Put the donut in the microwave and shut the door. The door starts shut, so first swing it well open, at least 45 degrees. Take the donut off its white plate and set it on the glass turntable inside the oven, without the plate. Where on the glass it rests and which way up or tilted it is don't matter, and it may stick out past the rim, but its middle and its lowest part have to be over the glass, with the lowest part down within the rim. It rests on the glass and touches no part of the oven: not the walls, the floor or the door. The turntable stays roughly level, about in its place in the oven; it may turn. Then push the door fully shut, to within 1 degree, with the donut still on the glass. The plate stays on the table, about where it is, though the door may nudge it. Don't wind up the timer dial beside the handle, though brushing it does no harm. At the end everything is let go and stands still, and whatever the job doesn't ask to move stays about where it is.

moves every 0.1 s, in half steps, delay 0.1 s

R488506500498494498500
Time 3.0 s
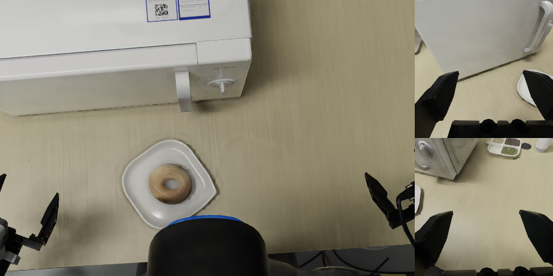C580 R569691279464557574591505541082e572690217 L434693270533525591594502466082e452705210

R474514500499486496500
R440530498496468487500
R414544496493454481500
R400548493493450479500e502490486
R400548493493450481500e510484491
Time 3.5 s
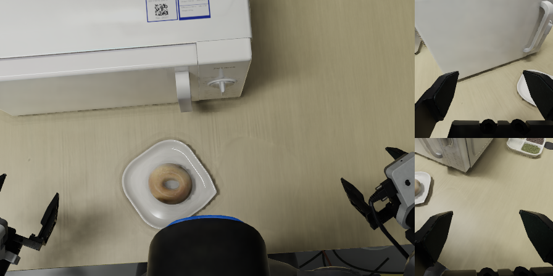C580 R559697278455562564582500557082e571690216 L434693270533525591594502466082e452705210

R406540492494456489500
R418534494497464493500
R415532490497468495500
R406530490498468498500
R399532487498470502500
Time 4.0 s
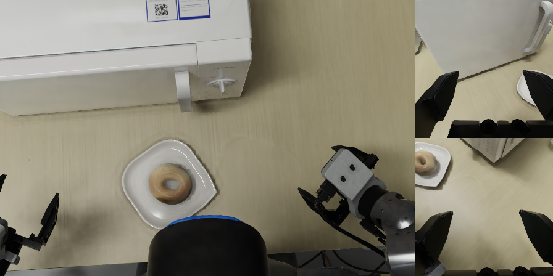C580 R542706278448571548563495577082e577680216 L434693270533525591594502466082e452705210

R397532485499474504500
R404530482497480506500e520466585
R412530479495484507500
R409534475493486507500
R406542468491484505500
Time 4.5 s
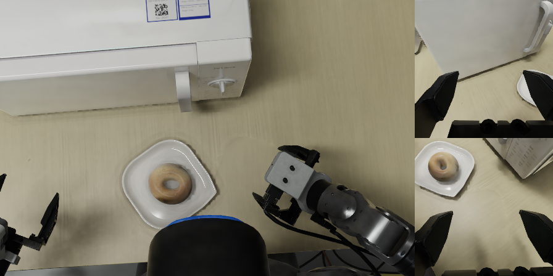C580 R523713278441571539550494586082e582673233 L434693270533525591594502466082e452705210

R393552460488480502500
R390560457486480500500
R408556468491482494500
R429552476495486493500
R455534490501490494500
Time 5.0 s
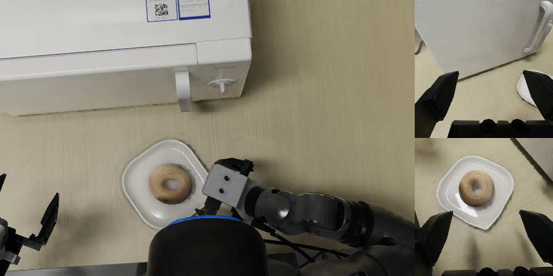C580 R498722271433570526538503592082e569692248 L434693270533525591594502466082e452705210

R466520496503492496500
R484508499
R492500501
R497494504
R495494505
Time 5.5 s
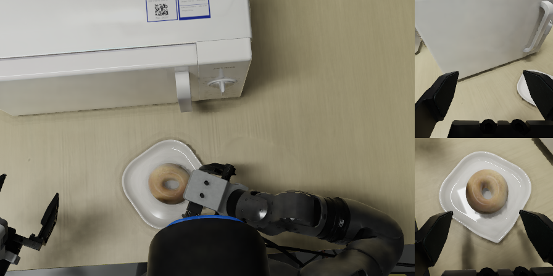C580 R493727269434572522535503594082e563696251 L434693270533525591594502466082e452705210

R495492505
R495492505
R496494501
R496494501
R496494501
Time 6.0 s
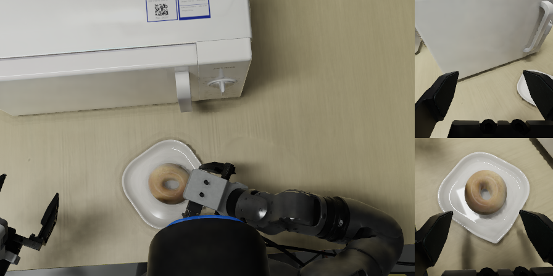C580 R493726270434572523535502594082e563695251 L434693270533525591594502466082e452705210

R498498500
hold
hold
R493510503
R485518506
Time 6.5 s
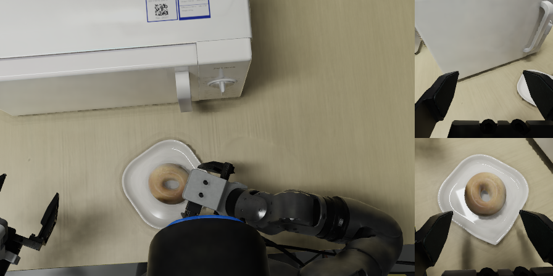C580 R492726270434571524534501594082e563696251 L434693270533525591594502466082e452705210

R476530510
R473538514
R475538514
R480536511
R485528508
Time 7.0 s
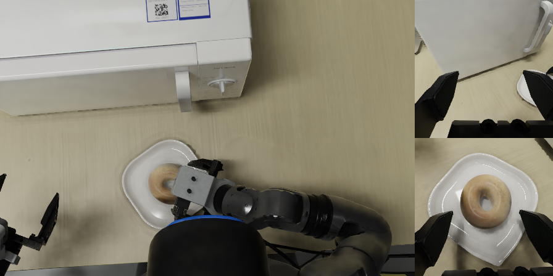C580 R487732272434571524534501594082e559698252 L434693270533525591594502466082e452705210

R487522508
R489514506
R493510505
R498506502500500500462
R498502502500500500462
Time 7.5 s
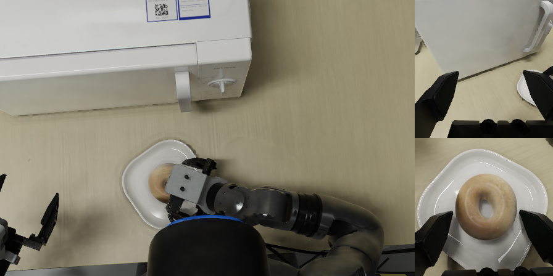C580 R485736273434571524535501594068e557699253 L434693270533525591594502466082e452705210

R498500502500500500476
R500502500500500500482
R500502502500500500482
R500502502500500500482
hold
hold
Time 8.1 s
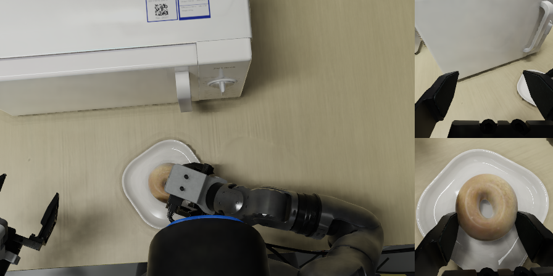C580 R485736273434571524534501594062e556699253 L434693270533525591594502466082e452705210

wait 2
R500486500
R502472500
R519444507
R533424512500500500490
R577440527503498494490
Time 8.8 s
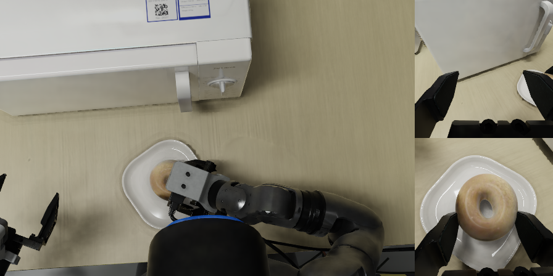C580 R487731275435572525535500594062e558697254 L434693270533525591594502466082e452705210

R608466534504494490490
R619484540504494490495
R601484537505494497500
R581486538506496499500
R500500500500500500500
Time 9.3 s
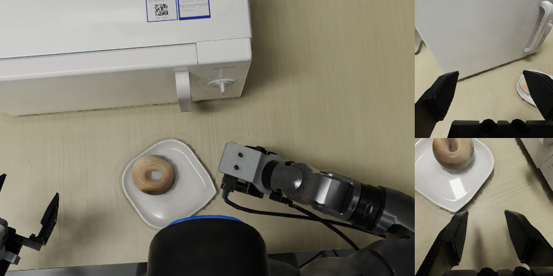C580 R511726282441577524532495595045e574683252 L434693270533525591594502466082e452705210

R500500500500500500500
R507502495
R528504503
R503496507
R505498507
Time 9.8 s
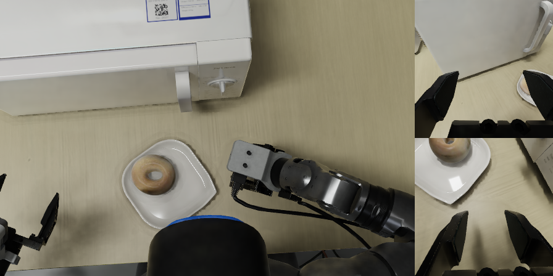C580 R513726282441577523531495595045e576681251 L434693270533525591594502466082e452705210

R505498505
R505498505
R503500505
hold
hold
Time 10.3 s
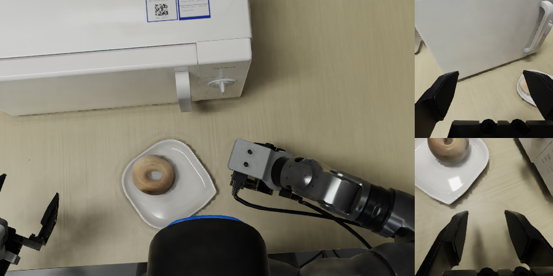C580 R513726283441577524531495595045e576681251 L434693270533525591594502466082e452705210

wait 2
R488500498500502502537
R475498494500502502537
R440498486497506506524
R411496477496506510506
R396500468494508509500
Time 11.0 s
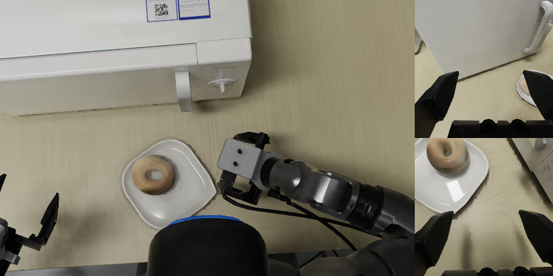C580 R506725283439574527535495594081e571686252 L434693270533525591594502466082e452705210

R400502467495508507500
R414504471495506503500
R431506476496504501500
R452506482
R466506482498500500500
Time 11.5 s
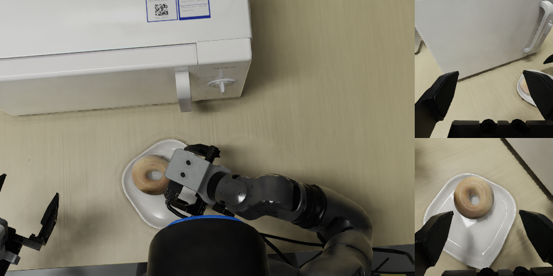C580 R485724278435570530542500591081e553699255 L434693270533525591594502466082e452705210

R482504487
R490502488
R494502489
R494500489
R494500489
R494500489
R495500491
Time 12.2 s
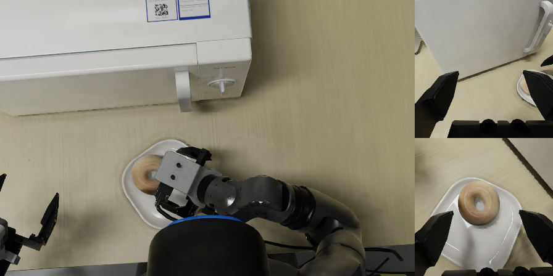C580 R482725277436571530543500590081e549701255 L434693270533525591594502466082e452705210

R497498493
R497498495
R496498497
R498498498
hold
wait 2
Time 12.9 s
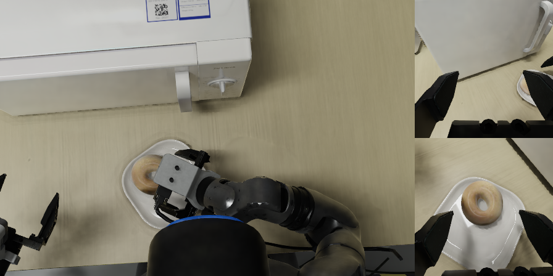C580 R482725276436571529542500591081e549701255 L434693270533525591594502466082e452705210

hold
R494510501
R486522502
R479538505
R474544510
R476542510
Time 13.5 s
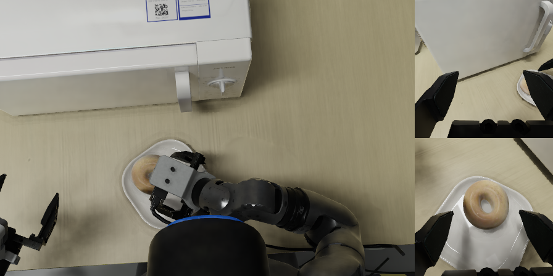C580 R479729276435571528541502591081e548701255 L434693270533525591594502466082e452705210

R480536513
R484528511
R486522512
R490514509
R495510507
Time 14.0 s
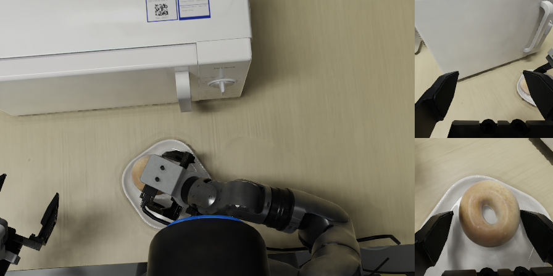C580 R475735277435571528541502591081e546701255 L434693270533525591594502466082e452705210

R497504506502498500463
R499502506502498500463
R499500504502500500476
R501502504502502498481
R501500504502502498481
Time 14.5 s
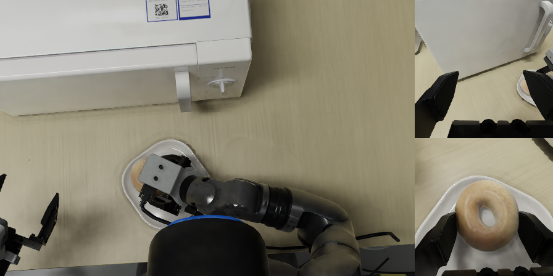C580 R475736277435571527540502591064e545701255 L434693270533525591594502466082e452705210

R499500504502502498481
R501502504
hold
hold
hold
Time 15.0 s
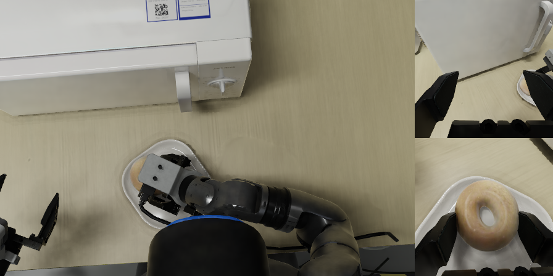C580 R474736278435571528541501591064e545701255 L434693270533525591594502466082e452705210

hold
R500492500
R502484500
R502464498
R501446494
R528440501500494500490
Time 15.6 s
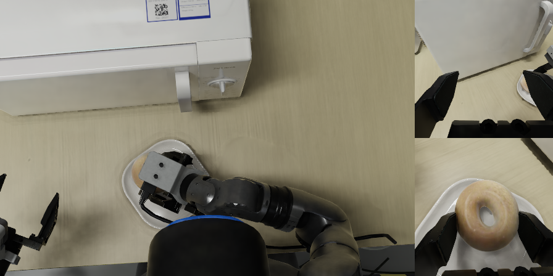C580 R476732279437571530542500591064e547700256 L434693270533525591594502466082e452705210

R556444507500492498490
R583462512503490494490
R590476509501488496490
R595484512503488494490
R591484511502488498490
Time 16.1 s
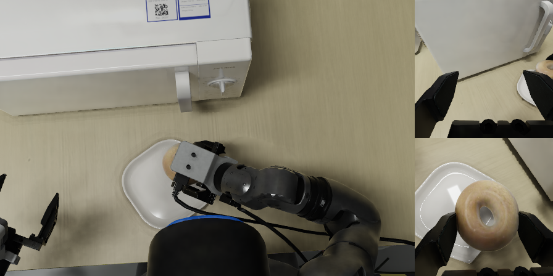C580 R492726282440575529538496592064e558695257 L434693270533525591594502466082e452705210

R587484513504490499490
R584484518506490499490
R566482517506490501490
R556484518506492501490
R536488516504496501490
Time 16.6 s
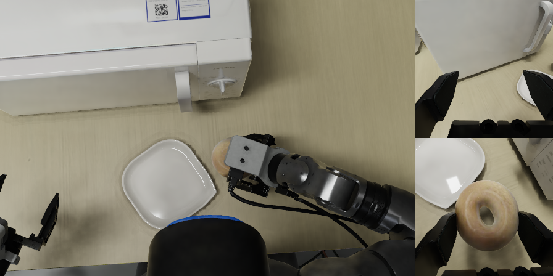C580 R513725284441577525532494595064e575681252 L434693270533525591594502466082e452705210

R528492515
R514494511
R511496508
R505496507
R505498507
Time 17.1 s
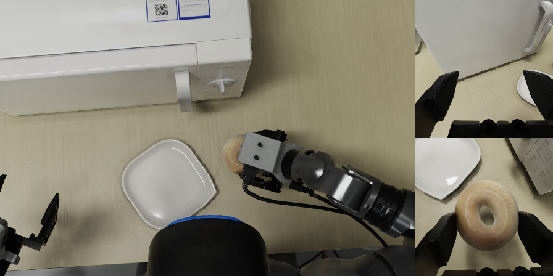C580 R516724286440576525530493595064e578677249 L434693270533525591594502466082e452705210

R505498507
R505498507
R505498507
R503498505
hold
hold
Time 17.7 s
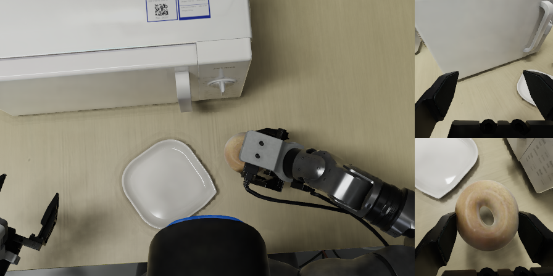C580 R517723286441576526531492595064e578677249 L434693270533525591594502466082e453705210

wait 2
L513504504500502498500
L527506509499504496500
L565512521497510491494
L596518530496514489494e535506488
L612522535496516487493e539506486
L618520536496520485500
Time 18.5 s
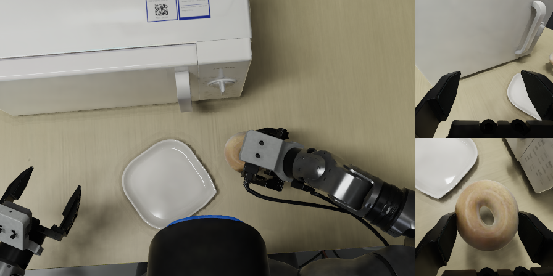C580 R517723286441576526531492595064e578677249 L447697274539526588592495461075e456706208

L602514531498518486495
L587514525498516489500
L601512529498518488494
L617510540502518486495
L634518547498518486491
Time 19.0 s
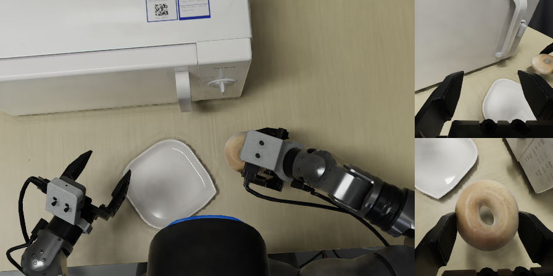C580 R517723286441576526531492595064e578677249 L464702280548527583588488453067e457704205

L637524552496516489493
L609534561490506511488
L580546564483498528491
L544546554482492535491
L519542542484490536495
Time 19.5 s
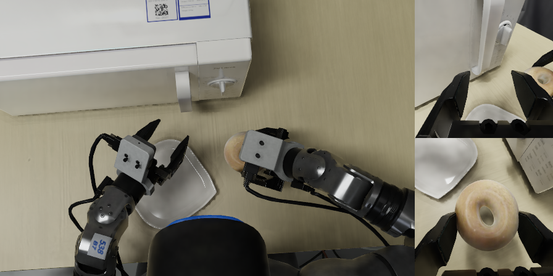C580 R517723286441576526531492595064e578677249 L488707296550534580586492450049e456709221

L506530525487492526500
L503518517493494517500
L503508507496496510500
L503502505e494498509
L505496505e493498507
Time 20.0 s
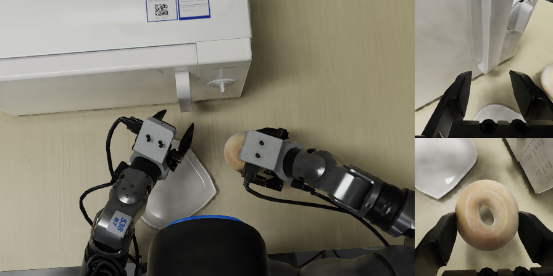C580 R517723286441576526531492595064e578677249 L488712300540546579589501455047e457710231

L510494502
L510490502503504496500
L508490501
L506492501
L504494501
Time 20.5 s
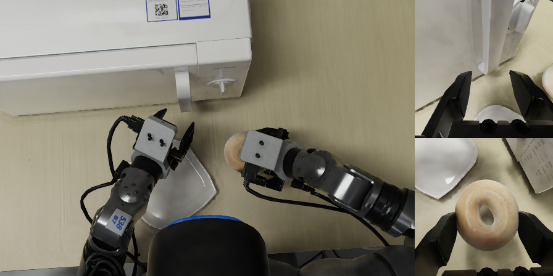C580 R517723286441576526531492595064e578677249 L489712300540546579589501454047e457710232

hold
hold
hold
hold
L504506511
L510510522
